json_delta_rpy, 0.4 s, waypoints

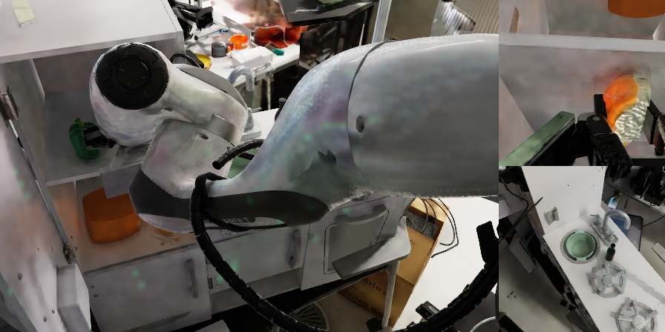R 817 218 266, 67 -17 -72, 24 97 -1, 31. Camera 213 417 737, 59 -45 -67, -60 -80 0

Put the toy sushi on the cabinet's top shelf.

{"arm": {"position": {"x": -1.2, "y": 0.4, "z": -3.0}, "rotation": {"roll": 0.0, "pitch": 0.4, "yaw": -0.3}, "grip": 0.05}}
